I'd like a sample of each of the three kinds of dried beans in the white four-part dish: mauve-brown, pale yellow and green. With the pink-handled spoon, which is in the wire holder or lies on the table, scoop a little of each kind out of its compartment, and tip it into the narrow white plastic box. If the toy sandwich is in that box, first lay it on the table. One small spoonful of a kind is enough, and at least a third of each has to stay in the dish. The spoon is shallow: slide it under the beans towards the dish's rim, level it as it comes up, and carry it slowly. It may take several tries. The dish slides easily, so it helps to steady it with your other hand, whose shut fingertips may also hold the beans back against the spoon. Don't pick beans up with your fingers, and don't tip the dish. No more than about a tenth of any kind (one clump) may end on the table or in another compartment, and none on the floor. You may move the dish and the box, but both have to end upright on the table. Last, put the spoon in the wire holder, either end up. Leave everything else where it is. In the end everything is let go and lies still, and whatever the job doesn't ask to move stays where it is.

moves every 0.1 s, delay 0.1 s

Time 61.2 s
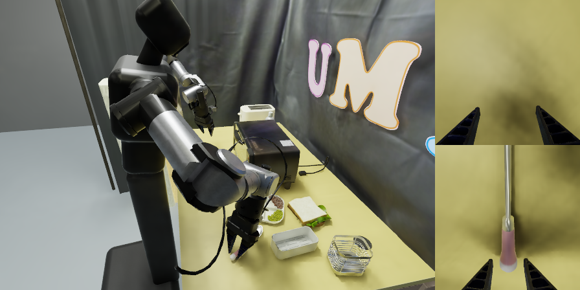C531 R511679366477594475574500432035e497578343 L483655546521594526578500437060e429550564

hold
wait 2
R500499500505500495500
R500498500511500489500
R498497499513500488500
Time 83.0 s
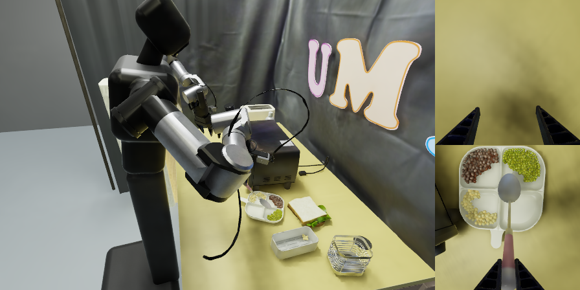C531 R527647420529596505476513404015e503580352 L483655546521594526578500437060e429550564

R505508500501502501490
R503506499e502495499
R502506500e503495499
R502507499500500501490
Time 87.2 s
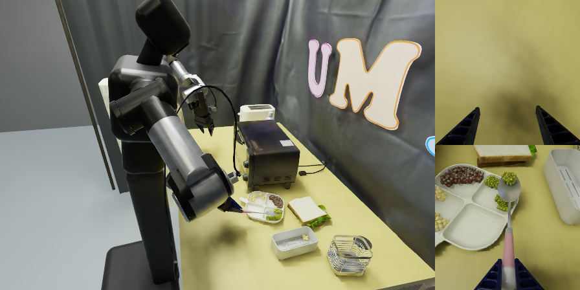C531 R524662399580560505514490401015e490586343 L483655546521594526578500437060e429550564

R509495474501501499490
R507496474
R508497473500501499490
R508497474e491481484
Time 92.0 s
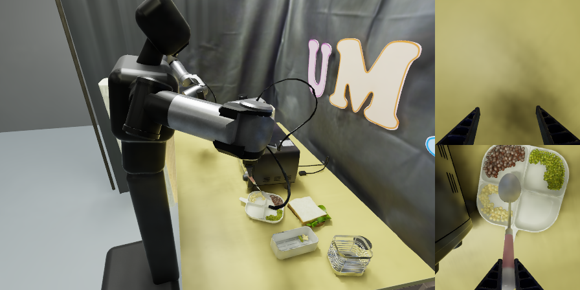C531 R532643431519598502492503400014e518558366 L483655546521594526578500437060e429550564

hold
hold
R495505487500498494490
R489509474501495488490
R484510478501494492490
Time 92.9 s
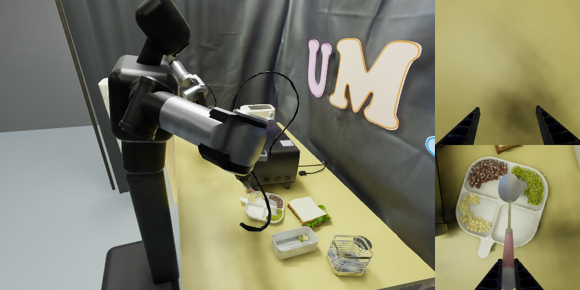C531 R527649416545589508505506400014e509561350 L483655546521594526578500437060e429550564

R490513472501494488490
R486514475500496493490
R486514477500496493490
R492514474501494488490
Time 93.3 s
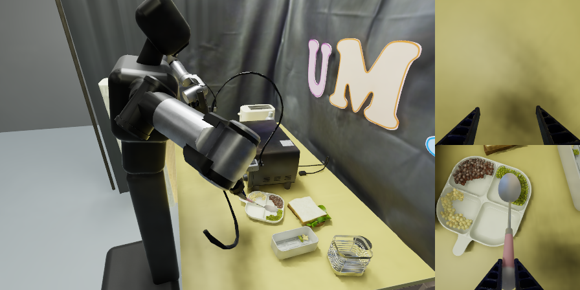C531 R527652408558581512512506401014e502563343 L483655546521594526578500437060e429550564

R487516474500496493490
R490515474500497493490e474506480
R496515471501495488490
R492517472499497492490
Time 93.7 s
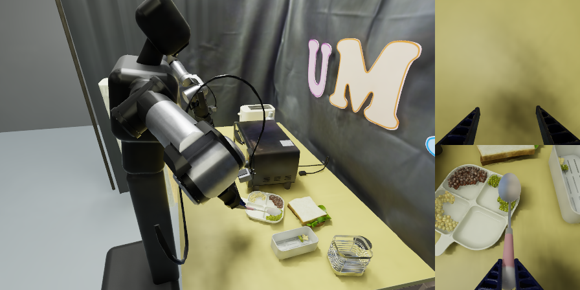C531 R524657397569570519521506402014e493566335 L483655546521594526578500437060e429550564

R493518472499496492490
R499518473501495488490
R495519472498497492490
R496520485500498493490e483519498
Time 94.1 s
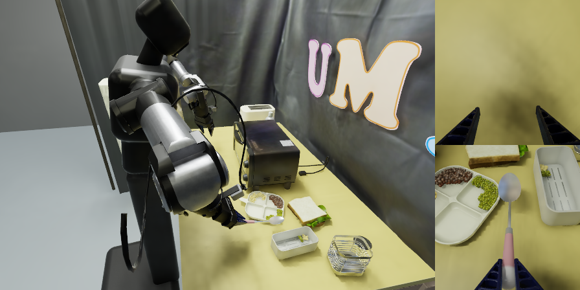C531 R523664387578558523527502404014e484571331 L483655546521594526578500437060e429550564

R499522492502499491490e483527501
R498523490501500492490
R500517492500500493490
R500511494500500496490
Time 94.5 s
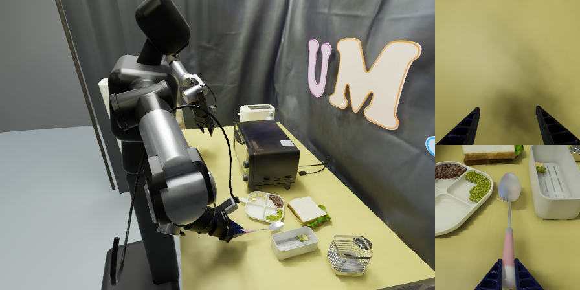C531 R523671384583549525528501404014e480578332 L483655546521594526578500437060e429550564

R499509497500500498490
R500509498500500498490
R500509499501500498490
R500508498
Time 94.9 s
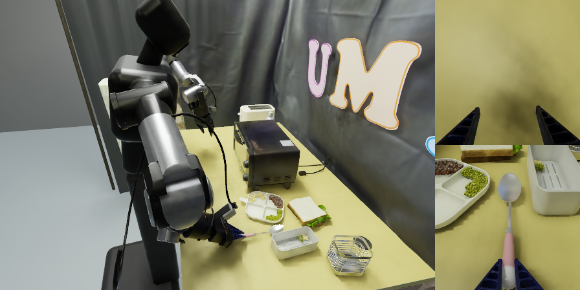C531 R523675384585546526529501404014e478583334 L483655546521594526578500437060e429550564

R499507499500500498490
R499507500
R499508499500500499490
R500504499500500499516
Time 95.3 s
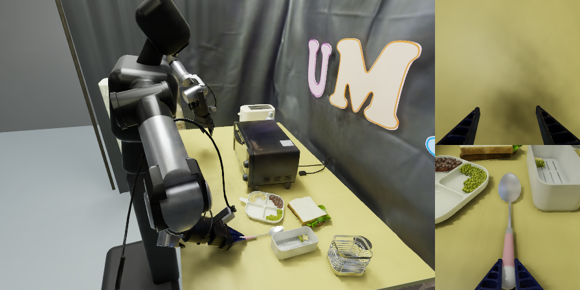C531 R523678384586544526529501404014e477586335 L483655546521594526578500437060e429550564

R500501499500500500516
R499501499500500500512
Re495500498
hold
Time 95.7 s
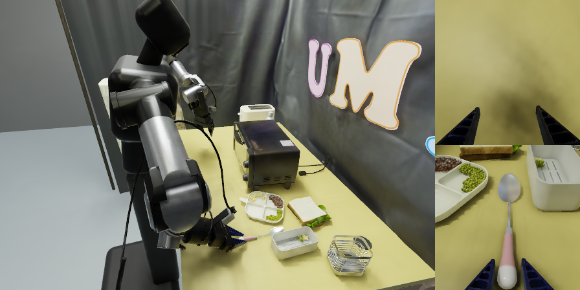C531 R523678383586544526529500404029e477586335 L483655546521594526578500437060e429550564

hold
hold
hold
hold
hold
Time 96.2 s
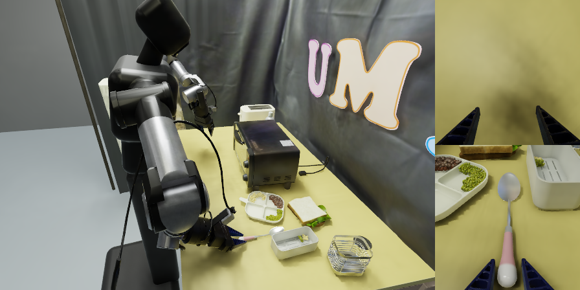C531 R523678383586544526529500404029e476587335 L483655546521594526578500437060e429550564

hold
R500502501500501499500
R501505502500503497500
R501503501500502498471
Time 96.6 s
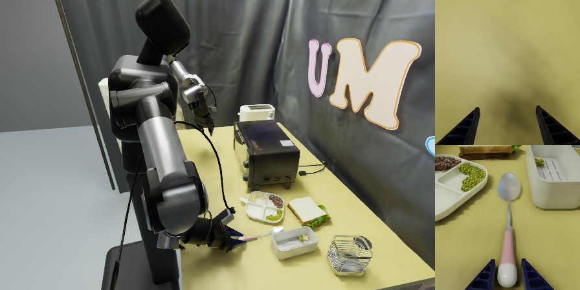C531 R523679384587542525527500404029e476588336 L483655546521594526578500437060e429550564

R500501500500501500471
R501500499500500500483
R500500500500500500483
R500500500500500500483
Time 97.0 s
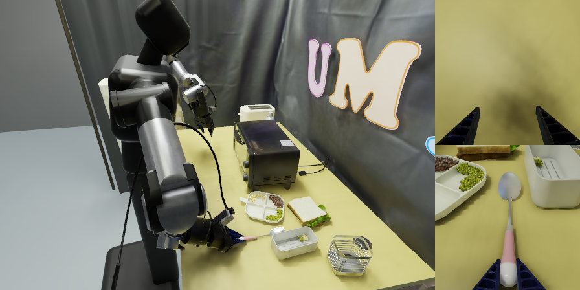C531 R523678383586545523526499403018e477583334 L483655546521594526578500437060e429550564

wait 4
R499477503499501508490
R498453506497501516490
R500451524500502517490
R500463536502504517490
R501472540503505515490
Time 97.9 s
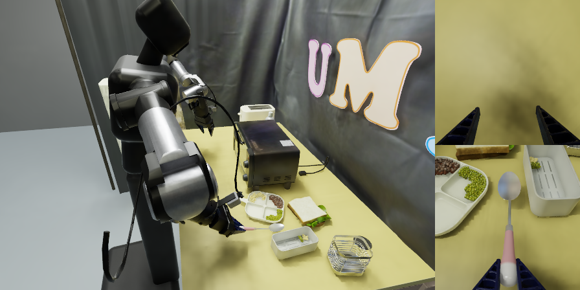C531 R522665388574565517522501402017e483572331 L483655546521594526578500437060e429550564

R505475538502505513490
R504482531502504510490
R507481531502504508490e517505513
R506483531500505512490e522506519
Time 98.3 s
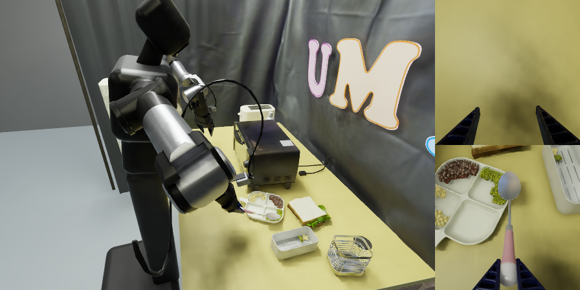C531 R522657402560580511511505401017e493571337 L483655546521594526578500437060e429550564

R509482530501504509490
R511481530501504508490
R509484531501505512490
R514484527501504508490
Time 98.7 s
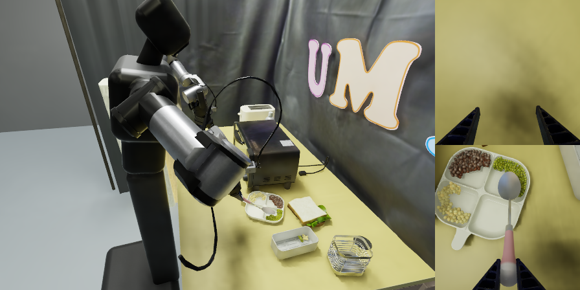C531 R523652412547588508504507400017e501572345 L483655546521594526578500437060e429550564

R515485524500505508490
R511487525500505510490
R515486525501504508490
R509492514500503504490
